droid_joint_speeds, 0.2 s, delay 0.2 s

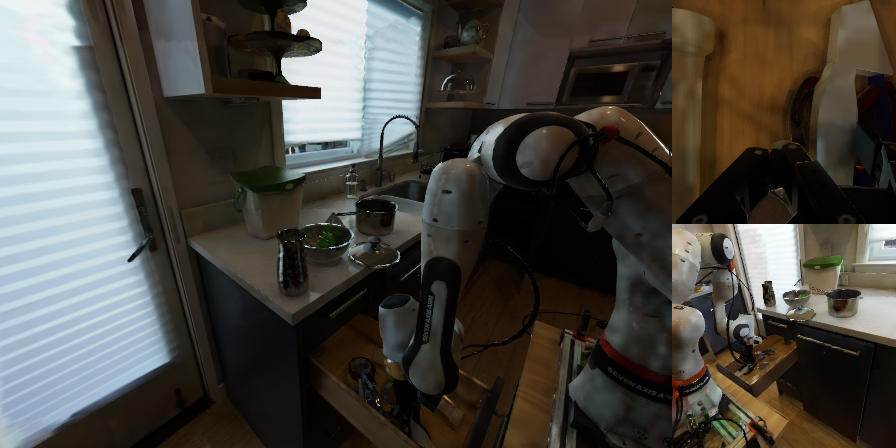R joints 24 44 5 -138 16 169 12, 318 197 -277, -24 1 -97, 0 100 1, 44. Camera 172 651 443, 62 -69 -38, -74 -67 1

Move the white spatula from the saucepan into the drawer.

[0.00, 0.00, 0.00, 0.00, 0.00, 0.00, 0.00, 0.51]
